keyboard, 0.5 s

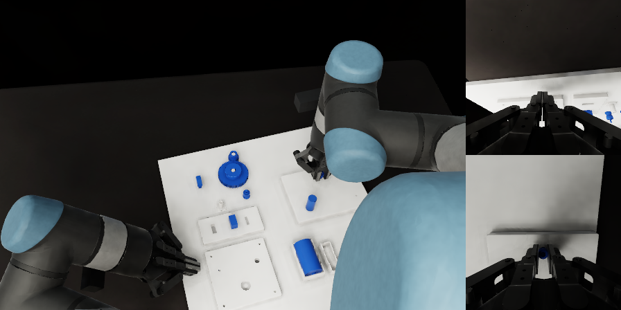R 172 713 451, 0 100 0, 96 0 26, 12. L -77 722 263, 67 74 6, -9 0 100, 1. Camera 755, 0 82 57, 100 0 0

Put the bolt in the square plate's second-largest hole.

R> r17 w1 x11 L> x1
